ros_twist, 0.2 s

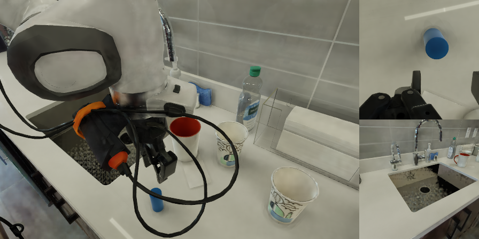R 397 -219 135, 1 1 -100, 21 98 1, 51. Camera 219 -460 498, 58 53 -62, 64 -76 -5

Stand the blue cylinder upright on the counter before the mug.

twist: {linear: {x: 0.002, y: 0.001, z: 0.032}, angular: {x: 0.00, y: 0.00, z: 0.00}}
gripper: {position: 0.052}
